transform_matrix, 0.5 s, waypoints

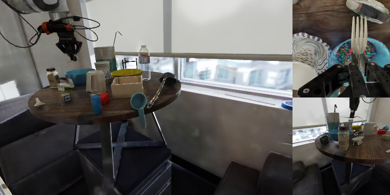R 525 189 152, 16 10 -98, -49 87 1, 12. Camera 70 -610 241, 75 55 -37, 58 -81 -5
matrix: -0.860 -0.486 0.159 0.525 -0.475 0.874 0.102 0.189 -0.188 0.012 -0.982 0.152; gripper: 0.012

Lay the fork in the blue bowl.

matrix: -0.901 -0.375 0.218 0.580 -0.365 0.927 0.088 0.241 -0.235 0.000 -0.972 0.126; gripper: 0.000
